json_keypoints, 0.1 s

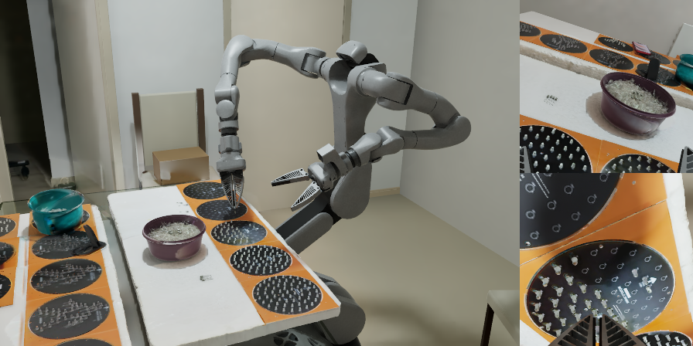R 471 83 117, 11 54 -83, -90 40 14, 3. L 364 264 204, 93 0 -37, 12 -95 29, 119. Camera 977 1675 840, -33 -88 -34, -94 35 0
{"right": {"points": [457.5, 18.5, 217.5, 481.4, 78.7, 115.8, 460.1, 88.1, 119.1]}, "left": {"points": [253.1, 264.3, 249.1, 372.5, 198.1, 224.5, 356.5, 330.4, 184.4]}}

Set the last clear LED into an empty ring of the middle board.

{"right": {"points": [444.6, 46.0, 220.8, 456.3, 86.4, 108.0, 436.4, 88.6, 108.5]}}
